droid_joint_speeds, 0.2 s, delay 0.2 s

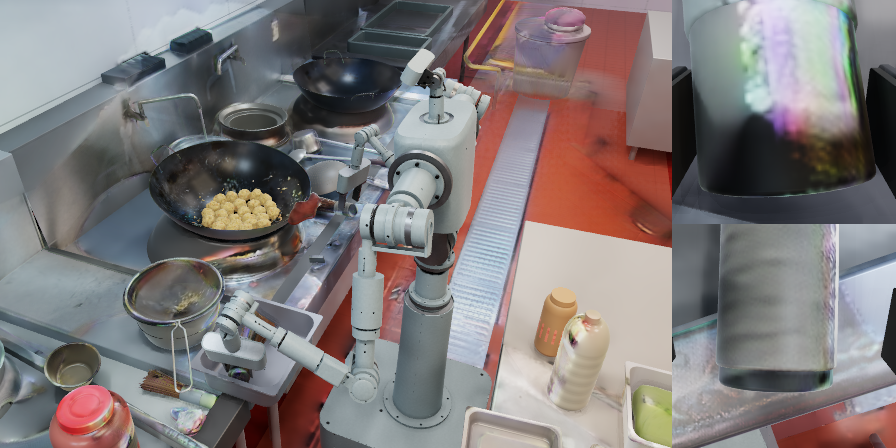R joints 112 -89 -73 -105 -5 110 -1, 412 -418 121, 17 -7 -98, -33 -94 1, 80. L joints -88 -67 71 -119 -49 106 76, 364 526 150, 18 -36 -92, -97 -20 -11, 60. Camera -288 1453 1381, 31 -77 -56, -93 -37 0

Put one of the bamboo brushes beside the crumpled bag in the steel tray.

[-0.05, 0.00, 0.02, 0.18, 0.02, -0.23, 0.01, 0.16, 0.01, -0.13, 0.00, 0.09, 0.15, -0.05, 0.16, 0.72]
